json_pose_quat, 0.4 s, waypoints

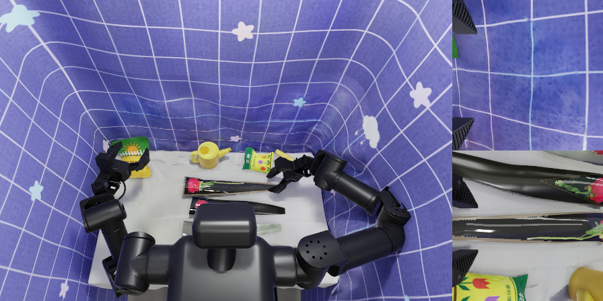R 400 -219 55, -1 50 -87, 100 2 0, 59. L 485 351 263, 93 -24 -26, -25 -97 -1, 108. Camera -101 -5 1235, 50 -1 -87, 0 -100 1
{"right": {"position": [0.400, -0.219, 0.055], "rotation": [0.184, -0.674, -0.692, -0.183], "gripper": 0.059}, "left": {"position": [0.485, 0.351, 0.263], "rotation": [0.075, 0.787, -0.104, 0.603], "gripper": 0.108}}

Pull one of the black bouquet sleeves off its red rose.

{"right": {"position": [0.398, -0.196, 0.014], "rotation": [0.186, -0.674, -0.692, -0.180], "gripper": 0.060}}
